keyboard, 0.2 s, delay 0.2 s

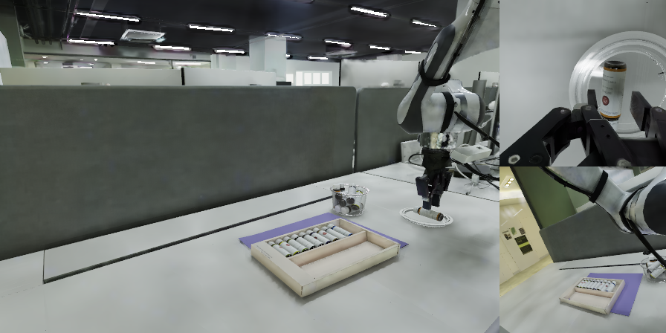R 525 310 807, 2 100 0, -88 1 -48, 34. Camera 354, -1 22 97, 100 2 0

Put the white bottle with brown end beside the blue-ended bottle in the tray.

> a1 f4 x1
